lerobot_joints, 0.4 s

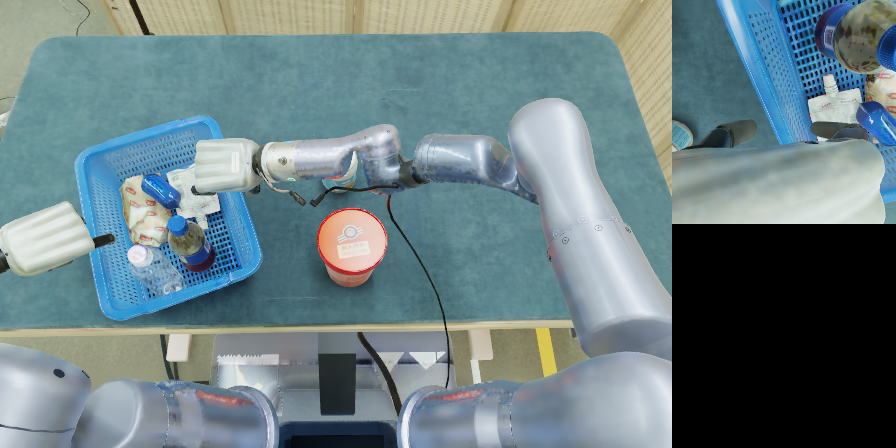R joints 85 -101 32 -59 -156 15 27, 388 181 135, 12 6 -99, -4 100 5, 49, tips -2 94 122, -14 135 143, -21 84 90, -36 87 74, -51 84 64. L joints -20 -64 12 -52 126 93 5, 276 405 134, 13 -3 -99, 44 -89 9, 51, tips 11 89 125, 30 132 148, 29 83 90, 42 89 75, 56 85 62. Camera -17 8 841, 43 -1 -90, 0 -100 1
{"right_j1.pos": 84.9, "right_j2.pos": -101.5, "right_j3.pos": 32.5, "right_j4.pos": -59.0, "right_j5.pos": -155.7, "right_j6.pos": 14.7, "right_j7.pos": 27.4, "right_grip.pos": 47, "right_thumb_x.pos": -2.4, "right_thumb_y.pos": 93.8, "right_thumb_z.pos": 122.2, "right_index_x.pos": -14.3, "right_index_y.pos": 135.0, "right_index_z.pos": 143.4, "right_middle_x.pos": -21.4, "right_middle_y.pos": 84.1, "right_middle_z.pos": 90.5, "right_ring_x.pos": -35.6, "right_ring_y.pos": 86.7, "right_ring_z.pos": 74.0, "right_little_x.pos": -51.4, "right_little_y.pos": 83.6, "right_little_z.pos": 63.7, "left_j1.pos": -19.5, "left_j2.pos": -63.6, "left_j3.pos": 11.5, "left_j4.pos": -52.5, "left_j5.pos": 126.5, "left_j6.pos": 92.6, "left_j7.pos": 4.5, "left_grip.pos": 51, "left_thumb_x.pos": 11.0, "left_thumb_y.pos": 88.8, "left_thumb_z.pos": 125.1, "left_index_x.pos": 29.7, "left_index_y.pos": 132.1, "left_index_z.pos": 147.5, "left_middle_x.pos": 28.7, "left_middle_y.pos": 82.7, "left_middle_z.pos": 90.1, "left_ring_x.pos": 42.3, "left_ring_y.pos": 88.6, "left_ring_z.pos": 75.1, "left_little_x.pos": 56.3, "left_little_y.pos": 84.6, "left_little_z.pos": 61.8}

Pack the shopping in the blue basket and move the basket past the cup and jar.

{"right_j1.pos": 84.1, "right_j2.pos": -105.5, "right_j3.pos": 32.4, "right_j4.pos": -53.6, "right_j5.pos": -156.5, "right_j6.pos": 17.5, "right_j7.pos": 25.7, "right_grip.pos": 54, "right_thumb_x.pos": -2.4, "right_thumb_y.pos": 93.9, "right_thumb_z.pos": 122.2, "right_index_x.pos": -14.3, "right_index_y.pos": 134.8, "right_index_z.pos": 143.3, "right_middle_x.pos": -21.4, "right_middle_y.pos": 84.1, "right_middle_z.pos": 90.5, "right_ring_x.pos": -35.6, "right_ring_y.pos": 86.7, "right_ring_z.pos": 74.0, "right_little_x.pos": -51.4, "right_little_y.pos": 83.6, "right_little_z.pos": 63.7, "left_j1.pos": -18.5, "left_j2.pos": -68.8, "left_j3.pos": 11.2, "left_j4.pos": -46.4, "left_j5.pos": 126.1, "left_j6.pos": 93.0, "left_j7.pos": 4.0, "left_grip.pos": 57, "left_thumb_x.pos": 10.9, "left_thumb_y.pos": 89.2, "left_thumb_z.pos": 124.7, "left_index_x.pos": 29.7, "left_index_y.pos": 131.3, "left_index_z.pos": 147.4, "left_middle_x.pos": 28.7, "left_middle_y.pos": 82.7, "left_middle_z.pos": 90.1, "left_ring_x.pos": 42.4, "left_ring_y.pos": 88.6, "left_ring_z.pos": 75.1, "left_little_x.pos": 56.3, "left_little_y.pos": 84.6, "left_little_z.pos": 61.8}
